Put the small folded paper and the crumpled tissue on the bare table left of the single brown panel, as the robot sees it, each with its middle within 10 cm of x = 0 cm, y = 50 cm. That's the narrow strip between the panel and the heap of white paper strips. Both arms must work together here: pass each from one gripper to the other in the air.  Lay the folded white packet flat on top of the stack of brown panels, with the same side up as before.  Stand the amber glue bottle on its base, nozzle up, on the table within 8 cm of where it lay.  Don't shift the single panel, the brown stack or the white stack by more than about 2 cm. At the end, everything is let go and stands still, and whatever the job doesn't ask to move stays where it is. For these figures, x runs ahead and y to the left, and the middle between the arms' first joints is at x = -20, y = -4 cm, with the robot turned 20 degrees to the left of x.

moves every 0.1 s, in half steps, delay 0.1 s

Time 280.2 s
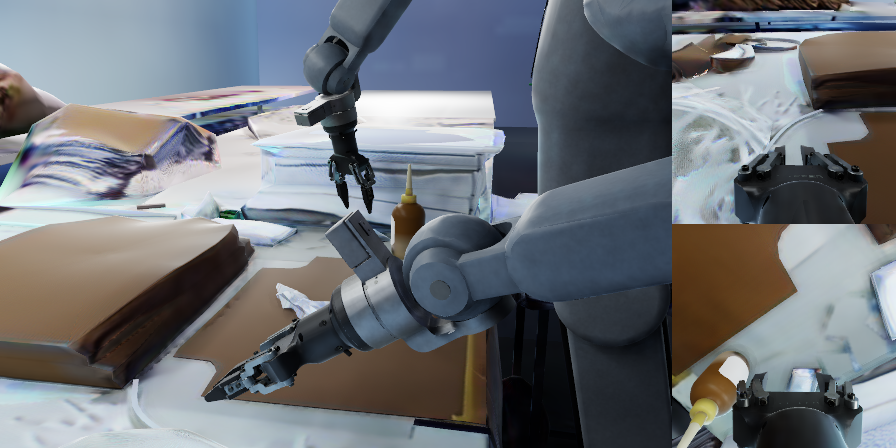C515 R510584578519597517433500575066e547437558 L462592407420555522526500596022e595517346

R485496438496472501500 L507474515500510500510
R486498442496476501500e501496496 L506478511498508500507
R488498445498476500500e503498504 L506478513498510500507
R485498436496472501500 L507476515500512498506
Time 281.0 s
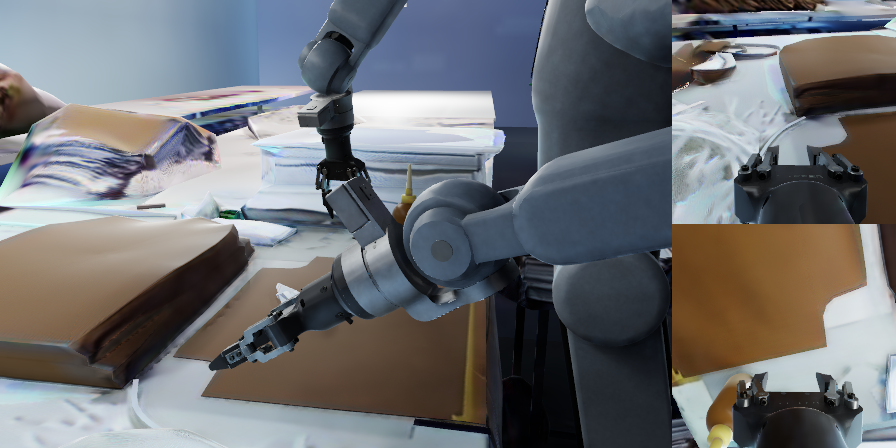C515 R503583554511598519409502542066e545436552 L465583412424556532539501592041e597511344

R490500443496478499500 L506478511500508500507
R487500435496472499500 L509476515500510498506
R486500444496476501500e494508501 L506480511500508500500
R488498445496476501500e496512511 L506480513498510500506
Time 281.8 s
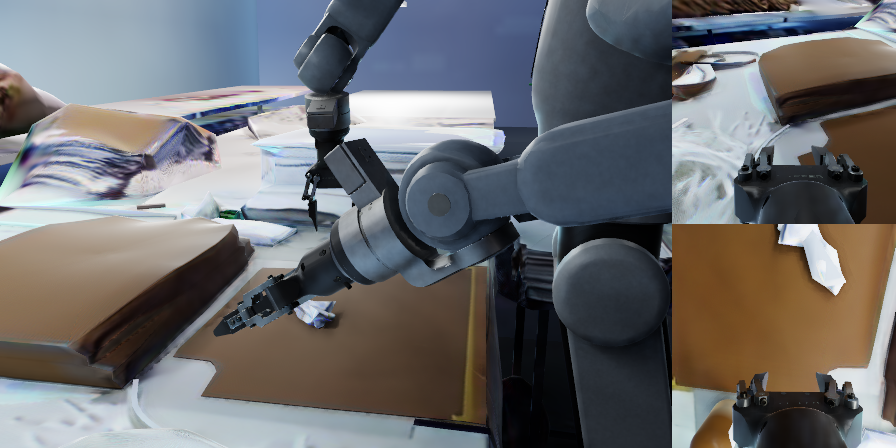C515 R498583533504598517400503508066e543439550 L468576416430558541551501586054e599508343

R486500442494478501500 L504482511498510500500
R488498445496478501500 L506482509498510500507
R483500436496472501500e485522497 L511480514498514498506
R488500443498476500500e486528511 L504482511498510498500
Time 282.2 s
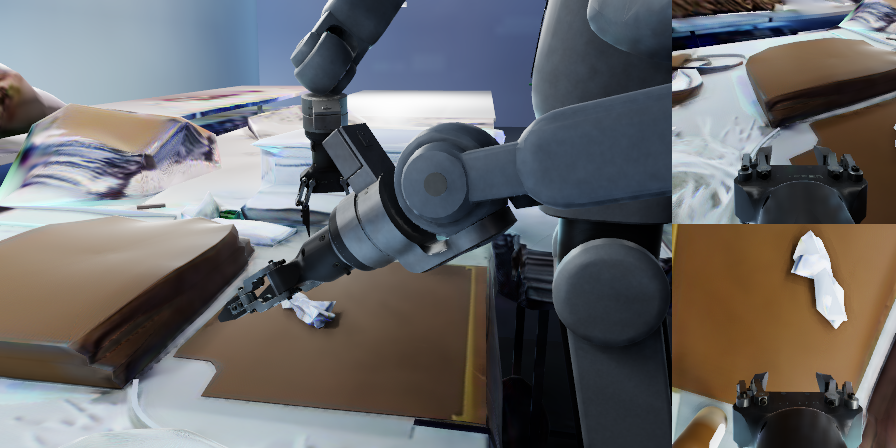C515 R495583522501599515400502492066e541441549 L469573418433558546558502582060e599506343

R488500443496478501500 L504482513498510498506
R482500434496472501500 L509478517500514498506
R486500444496478501500e484528501 L506482513500512500500
R486502446496478501500e484538511 L506484509498510500507
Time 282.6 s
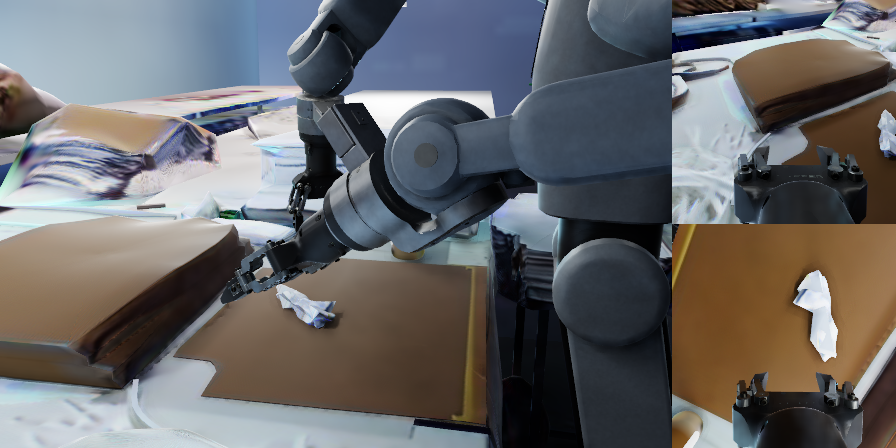C515 R491583509497599512404501471066e538446548 L471569421438559551565502576067e597504342

R486504442494476499500 L506484511498512500506e487478494
R485502440496478499500 L504482511498510500500e484476493
R486506456498482500500e482540503 L505488507498508498506
R489510461498486500500e486542511 L505492507498508498505
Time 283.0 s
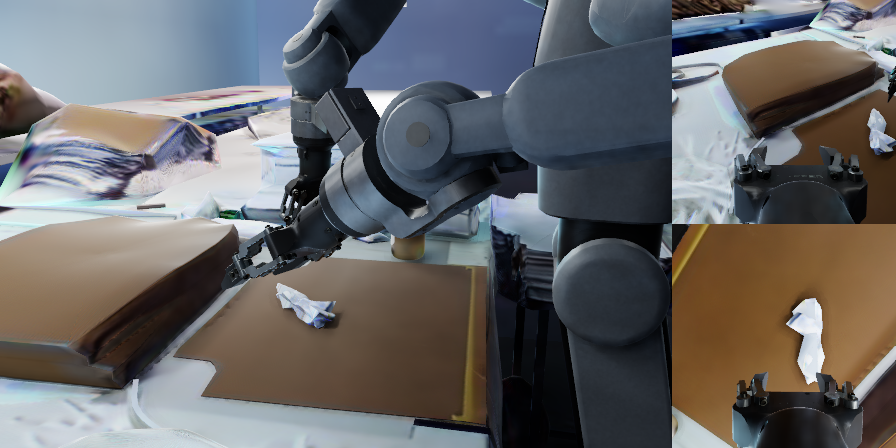C515 R488584500495599510410500457066e535452548 L472566422442560555570502572074e596501342

R492510469498490500500 L503492506500506500500
R491506473498492500500 L501494504
R494504477498494500500e492530510 L501494504498504500500
R497504480498496500500e492532514 L501494504e491484495
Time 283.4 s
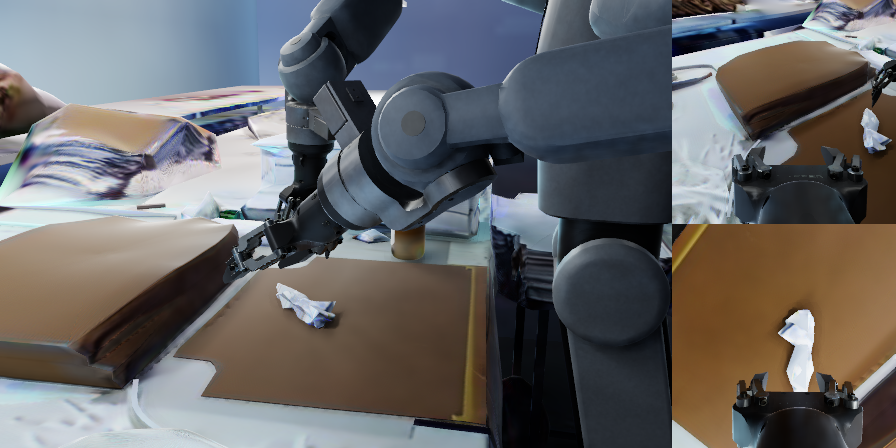C515 R486585495495599508413499451066e532458549 L473564423444560557572502569076e595500341

R497504484498496498500 L501496504e491482495
R495502485498496500500 L503498504500502498500
R495502485498496500500e495526509 L503496504
R497504482498494500500e494534511 L501494504500504500500
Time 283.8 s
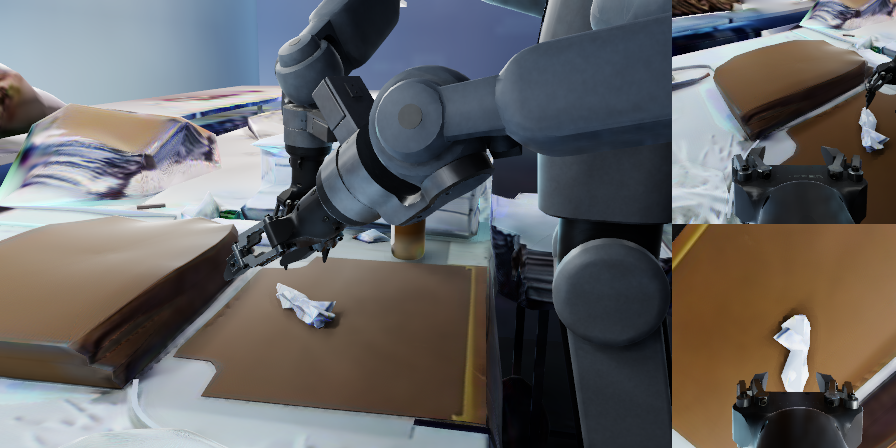C515 R485586492494600507415499448066e531463551 L473564423445561557573502568076e595498341

R500504488 L501498504
R501500496
hold
hold
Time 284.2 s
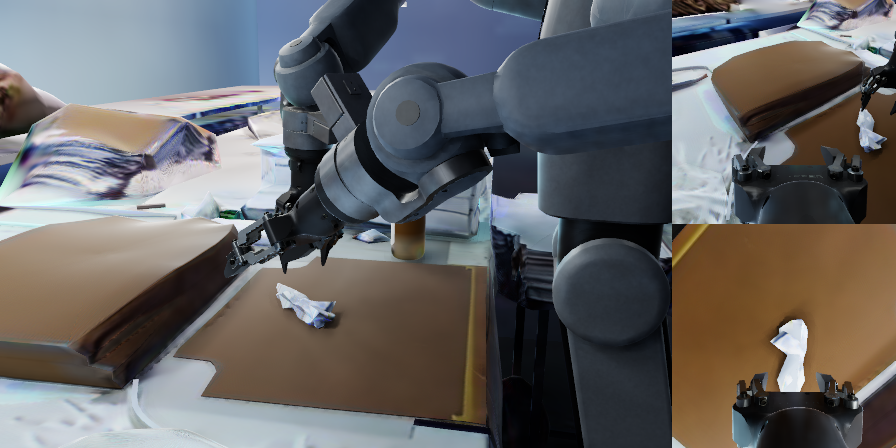C515 R485587491494600506415499447066e531466552 L473563424445561558574502568076e594498341

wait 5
R496526501500502500506
R494548503502504500506
R497552505
R496540503500502500500e495558515
R496534503e498560521
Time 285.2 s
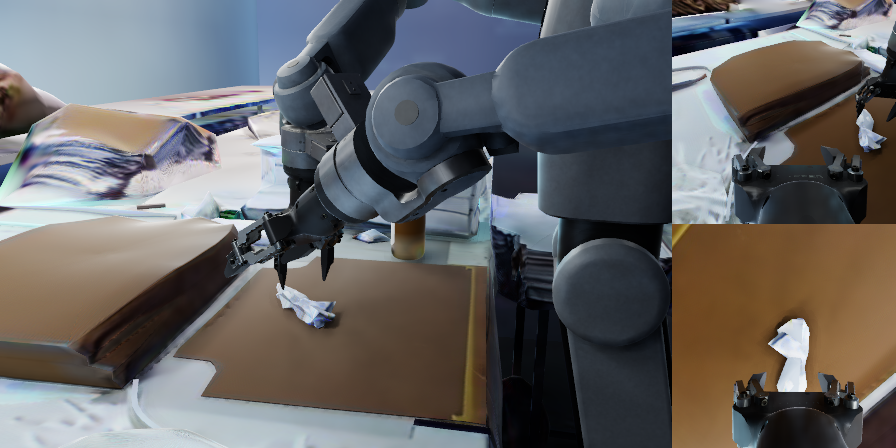C515 R484595492493599508414499448071e529473551 L473563424445561558574502567076e594498341

R504532497
R500522498500502498500
R496512501
R498512500e502530512
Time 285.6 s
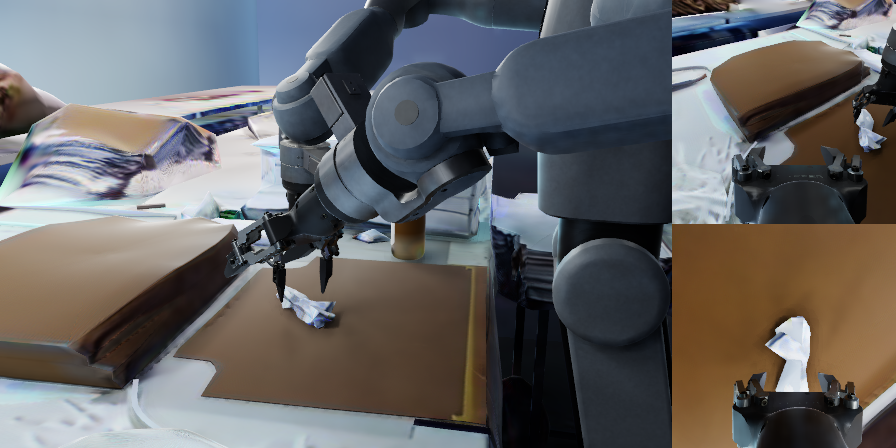C515 R484599492495600507413499450071e529480553 L473563424445561558574502567076e594498341

R500516500e502538514
R504518497
R500516500
R496514501
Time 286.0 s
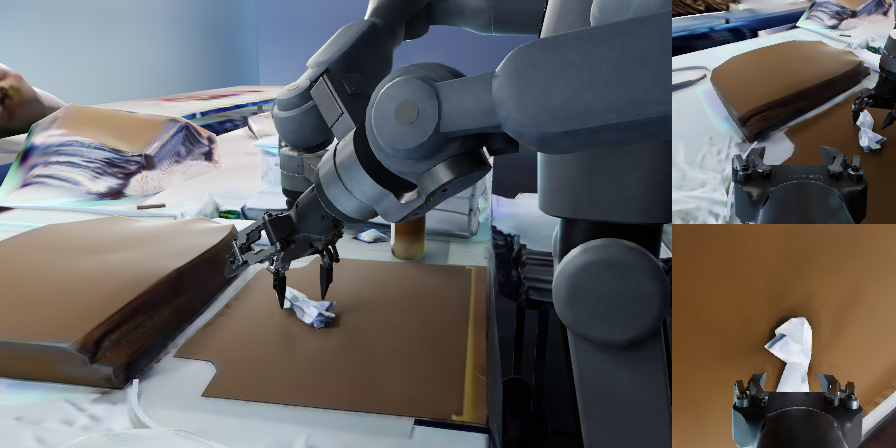C515 R484602492495600507414499450071e529485555 L473563424445561558574502567076e594498341

R498508500500500500494e503520508
R500504500500500500494e503516508
R502502498498502500487
R500500500498502500487
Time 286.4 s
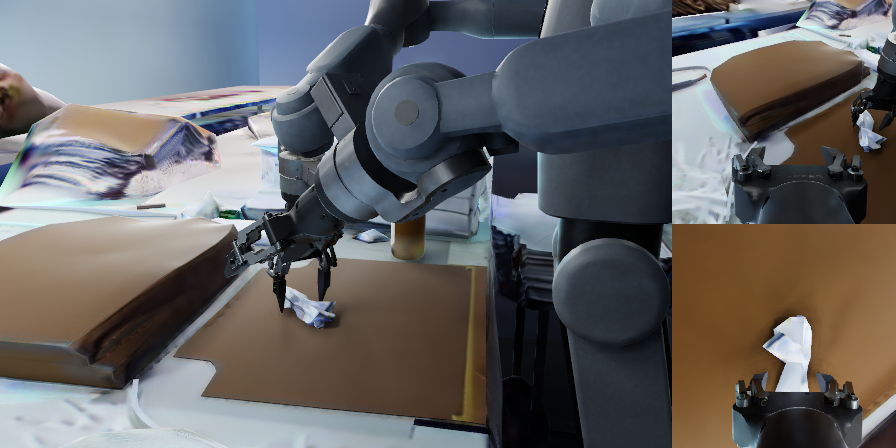C515 R484603493495600507413499450066e529487555 L473563424445561558574502567076e594498341

R502500498500500500487
R502502498500500500487
R502502498500500500487
R500500500500500500487
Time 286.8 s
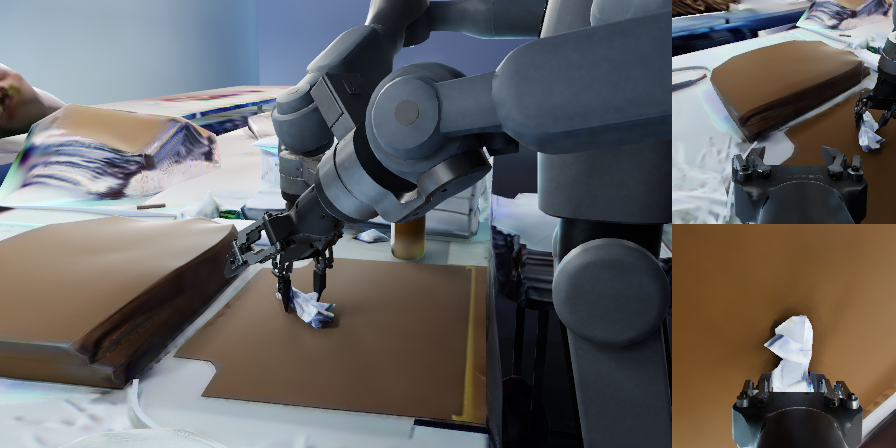C515 R484603493495600507413499450047e530487555 L473563424445561558574502567076e594498341

R500500500500500500487
R500500500500500500487
R500500500500500500487
R500500500500500500487
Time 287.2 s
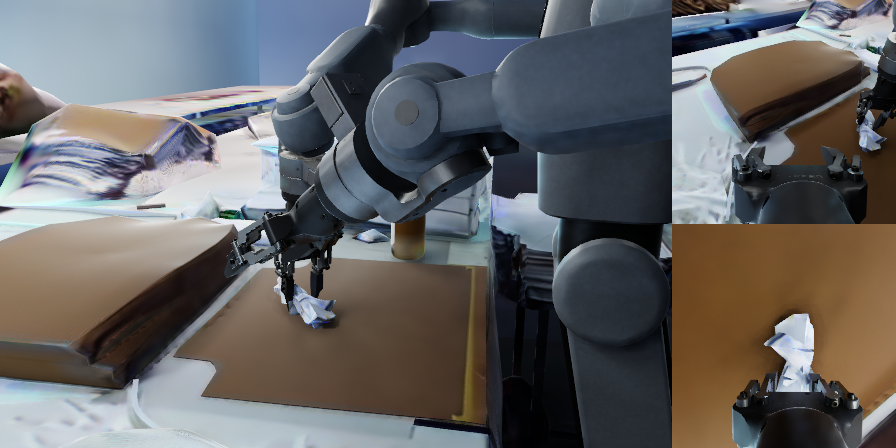C515 R484603492495600507413499450039e530487555 L473563424445561558574502567076e594498341

R500500500500500500487
R500500500500500500487
R500500500500500500487
R500500500500500500494
